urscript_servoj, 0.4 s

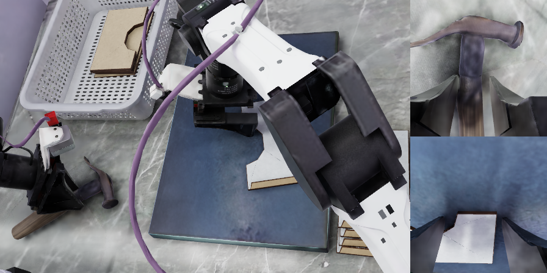R joints 38 139 123 -68 -15 -60, 370 7 40, -7 27 -96, 99 17 -2, 69. L joints 23 88 44 -50 37 73, 216 319 24, 18 -57 -80, -78 -58 24, 37. Camera -19 -189 717, 43 33 -84, 13 -95 -30
servoj([0.6669, 2.4183, 2.1479, -1.1810, -0.2542, -1.0485]) # right
rq_move(49) # right
servoj([0.3996, 1.5431, 0.7624, -0.8672, 0.6375, 1.2764]) # left
rq_move(144) # left

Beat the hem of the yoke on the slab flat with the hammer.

servoj([0.6669, 2.4208, 2.1556, -1.1781, -0.2660, -1.0561]) # right
rq_move(42) # right
servoj([0.3950, 1.5415, 0.7378, -0.8133, 0.6294, 1.2757]) # left
rq_move(255) # left
